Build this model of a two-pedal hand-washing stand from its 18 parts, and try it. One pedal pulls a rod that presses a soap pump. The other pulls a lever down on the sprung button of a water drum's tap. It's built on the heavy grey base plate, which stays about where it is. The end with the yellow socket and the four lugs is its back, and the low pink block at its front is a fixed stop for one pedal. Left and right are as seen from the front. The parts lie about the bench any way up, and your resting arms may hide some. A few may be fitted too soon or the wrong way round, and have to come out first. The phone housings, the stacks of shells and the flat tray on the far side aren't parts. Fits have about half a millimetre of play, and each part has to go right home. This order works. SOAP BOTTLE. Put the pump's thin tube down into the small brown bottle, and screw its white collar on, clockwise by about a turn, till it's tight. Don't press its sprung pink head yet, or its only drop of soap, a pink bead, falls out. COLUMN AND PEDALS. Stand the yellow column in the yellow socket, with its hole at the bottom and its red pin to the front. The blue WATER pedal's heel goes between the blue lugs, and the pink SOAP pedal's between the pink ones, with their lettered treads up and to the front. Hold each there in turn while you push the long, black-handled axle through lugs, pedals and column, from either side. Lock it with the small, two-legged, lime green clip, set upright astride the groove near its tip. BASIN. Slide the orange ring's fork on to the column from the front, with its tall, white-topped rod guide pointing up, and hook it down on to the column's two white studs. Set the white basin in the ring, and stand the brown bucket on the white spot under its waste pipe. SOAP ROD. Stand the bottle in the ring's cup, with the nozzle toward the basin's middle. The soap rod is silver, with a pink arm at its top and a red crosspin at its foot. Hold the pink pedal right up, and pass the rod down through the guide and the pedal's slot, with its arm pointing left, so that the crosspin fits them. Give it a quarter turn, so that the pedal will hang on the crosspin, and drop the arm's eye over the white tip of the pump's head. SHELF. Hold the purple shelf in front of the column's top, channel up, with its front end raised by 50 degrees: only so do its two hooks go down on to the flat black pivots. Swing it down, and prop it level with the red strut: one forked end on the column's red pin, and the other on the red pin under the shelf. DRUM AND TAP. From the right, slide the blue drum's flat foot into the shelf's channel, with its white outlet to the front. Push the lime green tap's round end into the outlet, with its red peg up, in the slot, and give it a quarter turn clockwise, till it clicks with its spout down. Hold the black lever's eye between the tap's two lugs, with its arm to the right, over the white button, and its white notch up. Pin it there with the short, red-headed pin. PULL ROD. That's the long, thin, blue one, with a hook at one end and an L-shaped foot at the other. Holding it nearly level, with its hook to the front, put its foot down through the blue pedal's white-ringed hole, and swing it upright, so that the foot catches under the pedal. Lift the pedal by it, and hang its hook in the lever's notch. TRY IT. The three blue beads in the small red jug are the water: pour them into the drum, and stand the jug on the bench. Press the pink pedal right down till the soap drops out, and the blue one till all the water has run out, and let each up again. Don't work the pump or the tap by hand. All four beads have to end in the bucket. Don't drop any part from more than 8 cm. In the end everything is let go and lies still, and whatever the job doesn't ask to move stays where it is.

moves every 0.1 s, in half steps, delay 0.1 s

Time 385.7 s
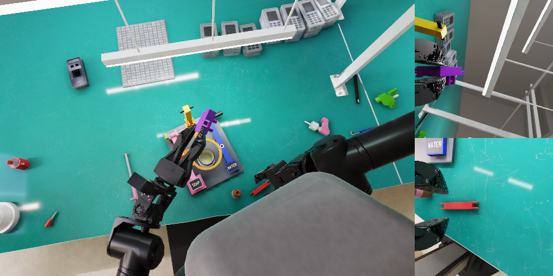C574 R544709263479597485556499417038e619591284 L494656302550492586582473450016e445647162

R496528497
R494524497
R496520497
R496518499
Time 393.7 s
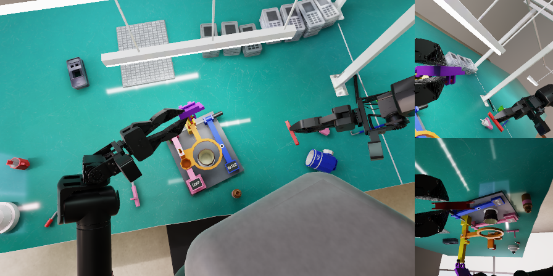C574 R564680308415553495447415497013e642597256 L484651309579518559535565433016e436654187

L500520498
L500522498
L500526498
L500528498494502501490
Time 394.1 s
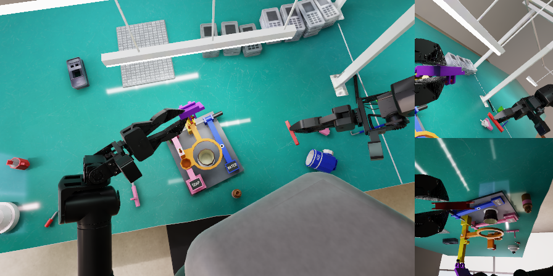C574 R564680308415553495447415497013e642597256 L484651309579517559535566434016e436654187

L500528498494502501490
L500526498493500503490
L500526498493500503490
L500526498493500503490
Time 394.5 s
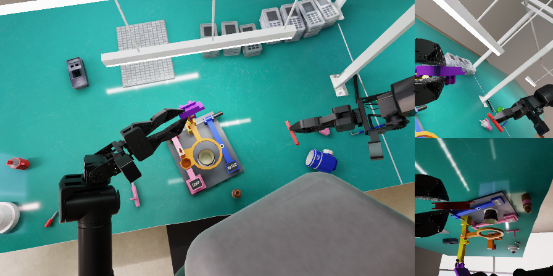C574 R564680308415553495447415497013e642597256 L484651309579516559535566434016e436654187

L501526496493500503490
L501526496493500503490
L500526498493500503490
L500526498493500503490
L501526496493500503490
L501526496493500503490
L500526498493500503490
L500526498493500503490
L501526496493500503490
L501526496493500503490
L502518498492500501490
L504512501492500499490
L506506503492500499490
L508500503494502499490
L508492503494502499490
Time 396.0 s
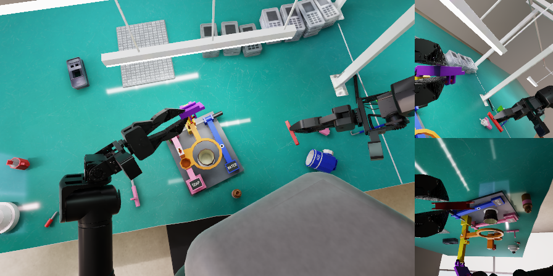C574 R564680308415553495447415497013e642597256 L484652310579518558536563431016e437654188

L504490503490500500490
L504492501491500505490
L506492499496502510490
L506496499502502511490
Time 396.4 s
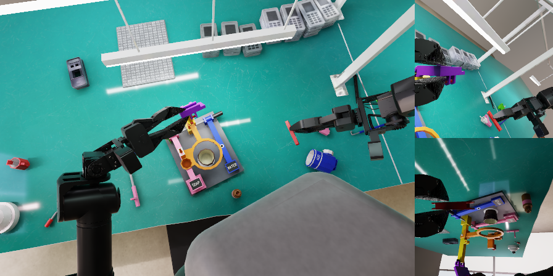C574 R564680308415553495447415497013e642597256 L484651310579523557535559427016e436654189

L504498499507502509490
L502502498509502506490
L502504498510500502490
L500508498507500495490
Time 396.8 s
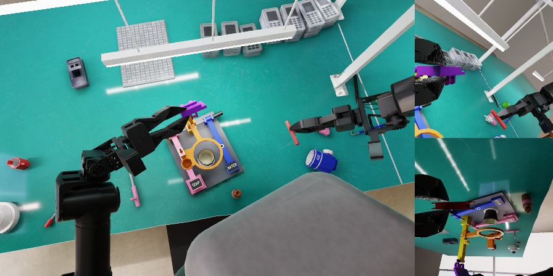C574 R564680308415553495447415497013e642597256 L485651310578525558531565431016e435653189

L501506496506500491490
L498504500498500489490
L498502500494500489490
L500502500491500494490
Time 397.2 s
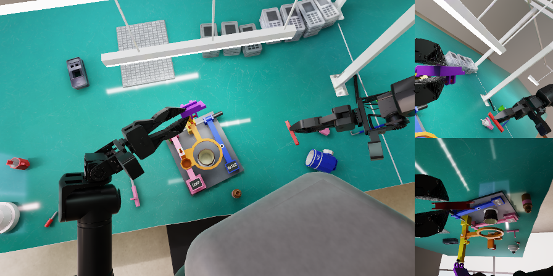C574 R564680308415553495447415497013e642597256 L485651310579519558535565432016e436654188

L502502500488502498490
L504502499495502505490
L505504497502502511490
L505504497503500507490
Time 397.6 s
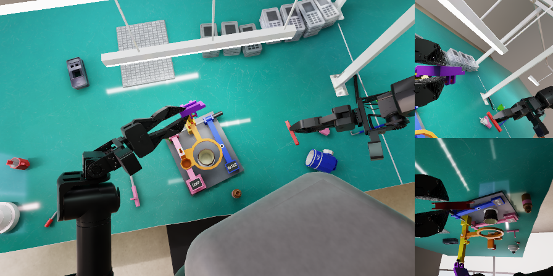C574 R564680308415553495447415497013e642597256 L484651310579521557535562430016e436654189

L502502498
L502502498
L502502498
L502502498
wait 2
L503504496501500496490
L501506496505500493490
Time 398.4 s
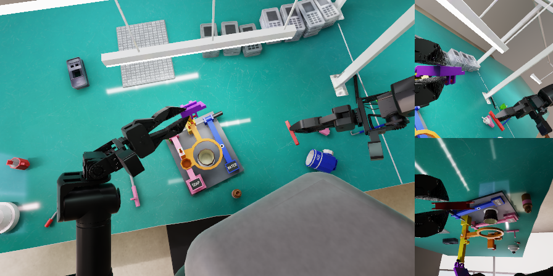C574 R564680308415553495447415497013e642597256 L485651310578522558534563430016e435654188

L501508494505500493490
L501506496497500495490
L501502496488500498490
L503502496489502504490
